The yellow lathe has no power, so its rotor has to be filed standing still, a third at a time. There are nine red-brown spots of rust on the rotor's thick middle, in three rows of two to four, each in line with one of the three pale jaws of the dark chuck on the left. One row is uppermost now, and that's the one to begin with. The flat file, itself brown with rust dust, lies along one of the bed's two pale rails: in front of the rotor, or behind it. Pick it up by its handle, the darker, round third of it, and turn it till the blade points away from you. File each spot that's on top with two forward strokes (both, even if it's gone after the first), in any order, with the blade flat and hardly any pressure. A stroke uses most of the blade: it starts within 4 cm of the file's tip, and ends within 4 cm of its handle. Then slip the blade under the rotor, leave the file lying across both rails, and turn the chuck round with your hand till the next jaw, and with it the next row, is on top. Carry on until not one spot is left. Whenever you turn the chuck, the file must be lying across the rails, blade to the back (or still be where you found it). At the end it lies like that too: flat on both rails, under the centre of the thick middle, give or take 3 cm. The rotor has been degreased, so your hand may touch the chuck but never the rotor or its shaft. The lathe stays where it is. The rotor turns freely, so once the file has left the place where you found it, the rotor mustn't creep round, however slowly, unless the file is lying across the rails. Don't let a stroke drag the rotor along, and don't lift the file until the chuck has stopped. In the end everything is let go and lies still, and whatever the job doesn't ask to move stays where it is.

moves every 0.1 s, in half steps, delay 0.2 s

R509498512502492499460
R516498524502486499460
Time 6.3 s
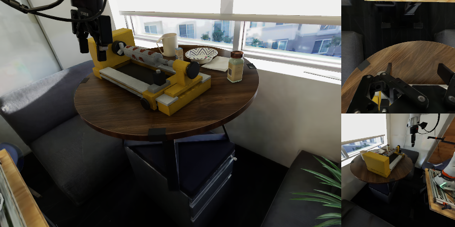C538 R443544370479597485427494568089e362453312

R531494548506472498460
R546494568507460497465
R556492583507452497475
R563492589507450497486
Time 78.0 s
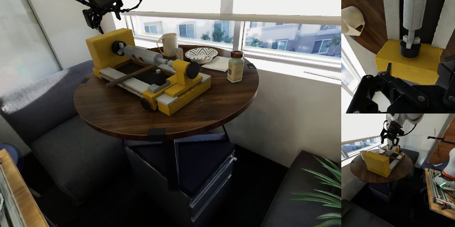C538 R438543450498584554433539437089e367456327

R499598515523500465500
R511580511513502473500
R523570515507502478500
R529560519502502482500
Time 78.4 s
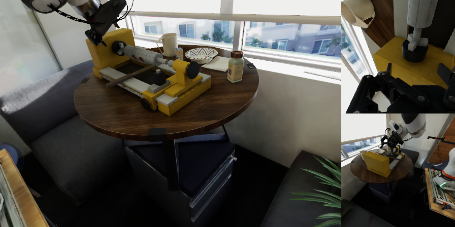C538 R434554454509574567441558444089e366456331

R531550524502502484500
R532546526501502487500
R533544524500502489500
R531542520498502490500
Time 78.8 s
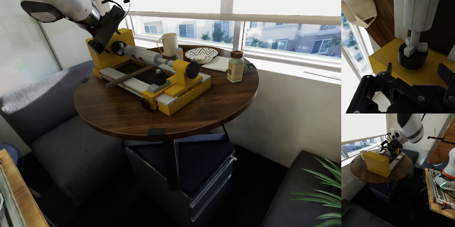C538 R434559457513571570444563446089e367458336

R533540517498504490500
R531538514498504490500
R531538514498504490500
R530538512499504492500
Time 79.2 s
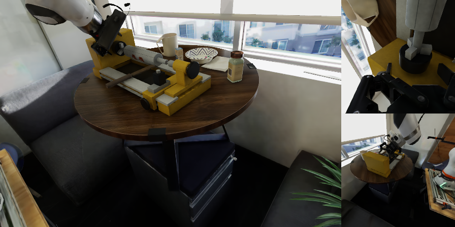C538 R434562460515569571446566448089e368460340

R531534507497504493500
R529530502497502493500
R527528498497502493500
R525526497497502493500
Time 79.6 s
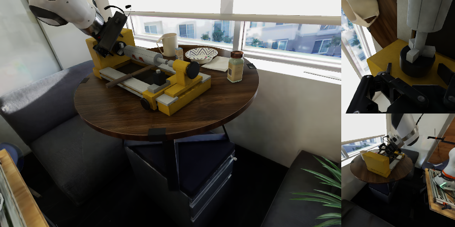C538 R435563461515569571446566448089e368461342

R525524497499502492500
R525524497497502493500
R522522496500502494500
R514516499500502494500
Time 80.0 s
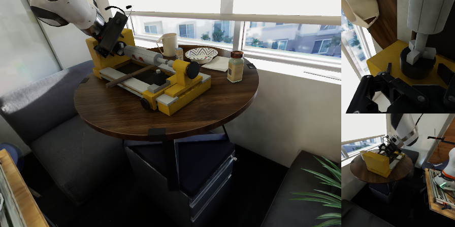C538 R436564461516569570446566448089e369461343

R507508502
hold
R496498501
R497496499
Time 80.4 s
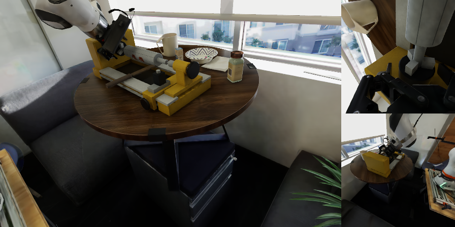C538 R439567461518570569446566447089e369463345

R499498498
R500498496
hold
hold
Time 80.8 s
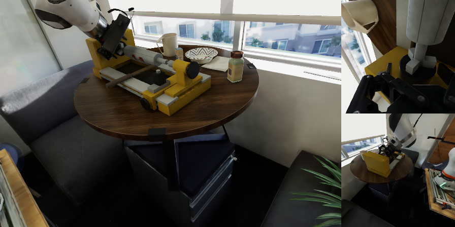C538 R439567461519570569446566447089e369463346

hold
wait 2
R497498497500498500460
R494498496500498500460
R496498495500498500460
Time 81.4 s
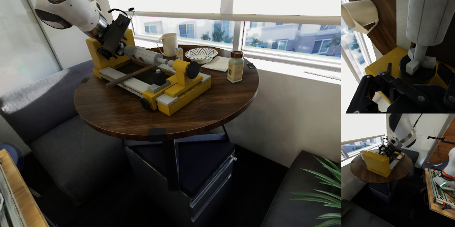C538 R439567461519570569446566448085e369463346

R496498495498498501470
R497496497495498504480
R500500500500500500481
R500500500500500500481
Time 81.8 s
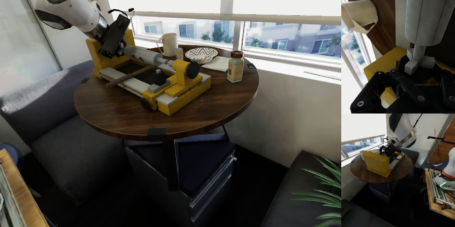C538 R438567461518571568446565447063e369463346

R500500500500500500481
hold
hold
R500500500496500506490
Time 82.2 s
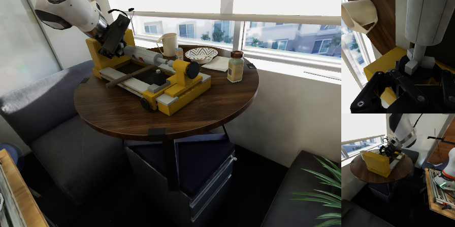C538 R438567461518571568446565447063e369463346

R499500498492498512490
R497502499483498522490
R497502497477500530490
R496502495471502535490
R496500495466504539490
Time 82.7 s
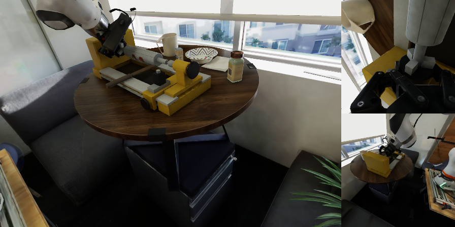C538 R438567461512576564444559442063e369462345

R496500495462506540490
R496500495462506540490
R496498495460506541490
R496498495460506541490
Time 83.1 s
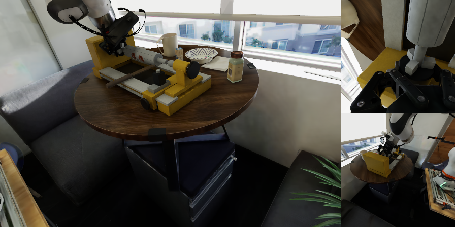C538 R437568460498586551436538434063e371463346

R496496495458506540490
R496496495456506541490
R496496495456506541490
R496494495454506542490
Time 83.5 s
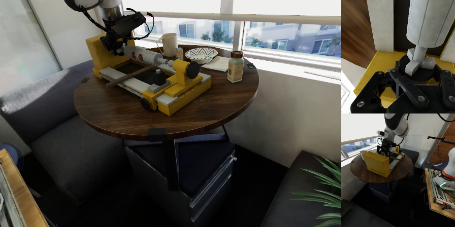C538 R437568460482591537431515429063e375468352

R496494495455506539490
R496494495456506536490
R499494496460506530490
R499494496463506527490
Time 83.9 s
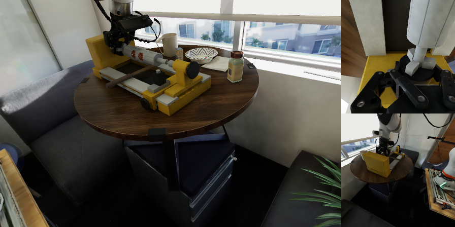C538 R436568459465591521431490428063e381475359

R499494496467506521490
R499494498472506517490
R500494500477506513490
R500494500482506509490
